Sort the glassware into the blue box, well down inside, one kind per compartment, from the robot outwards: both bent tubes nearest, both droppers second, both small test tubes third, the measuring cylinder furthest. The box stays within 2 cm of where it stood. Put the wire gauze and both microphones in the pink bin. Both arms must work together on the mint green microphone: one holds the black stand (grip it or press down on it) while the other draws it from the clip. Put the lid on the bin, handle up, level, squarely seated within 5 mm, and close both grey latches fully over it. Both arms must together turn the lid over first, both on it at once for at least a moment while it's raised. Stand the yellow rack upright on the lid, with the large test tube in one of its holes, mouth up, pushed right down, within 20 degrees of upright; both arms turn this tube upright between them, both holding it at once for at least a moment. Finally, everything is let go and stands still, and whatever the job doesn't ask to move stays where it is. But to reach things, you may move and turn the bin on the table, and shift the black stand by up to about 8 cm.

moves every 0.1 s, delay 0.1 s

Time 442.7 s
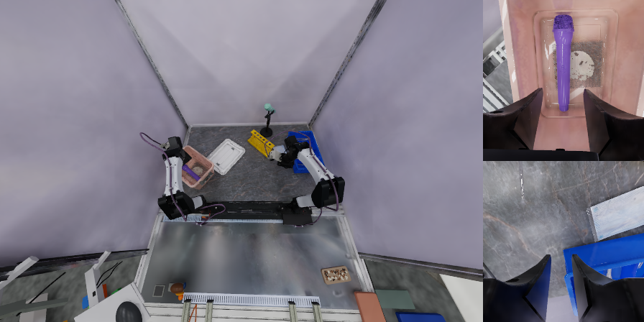C561 R564705354472596509515495599027 L395688359453582532563505578050

R469524489496506498500
R463528491496505499500
R465531496497506499500
R468534499497507499500
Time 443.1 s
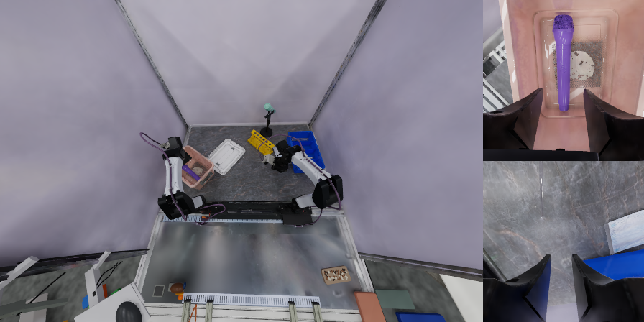C561 R555711349473596505517500599027 L395688359453582532563505578050

R470535499498506499500
R472531500499506499500
R475526502500505500500
R481519504500504500500
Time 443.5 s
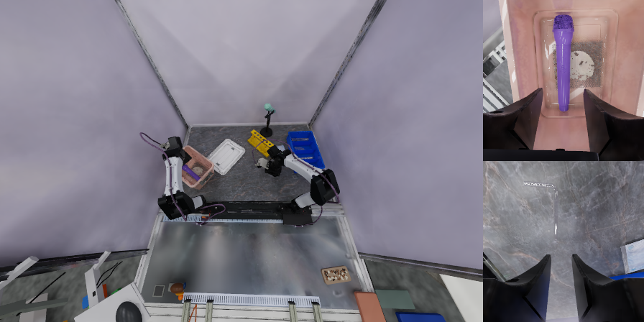C561 R546720345474597501520504598027 L395688359453582532563505578050

R486519505500503499500
R489518504
R490519503
R491518502
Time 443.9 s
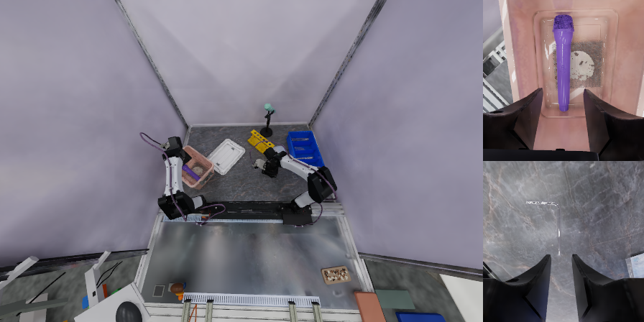C561 R542724345473596502523505597027 L395688359453582532563505578050

R492516503500501498500
R494515504
R496516504
R498517503
